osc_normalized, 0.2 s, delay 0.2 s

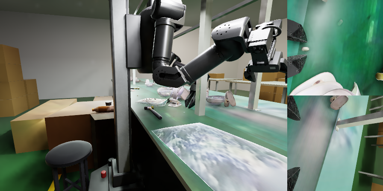R 378 -437 210, 75 32 -58, 39 -92 0, 92. L 270 -20 14, -53 -9 -85, -17 99 0, 25. Camera -282 -860 264, 26 95 -18, 96 -26 -1

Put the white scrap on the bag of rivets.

[0.000, 0.000, 0.000, 0.000, 0.000, 0.000, -1.00, 0.004, 0.003, 0.005, 0.000, 0.000, 0.000, 0.54]
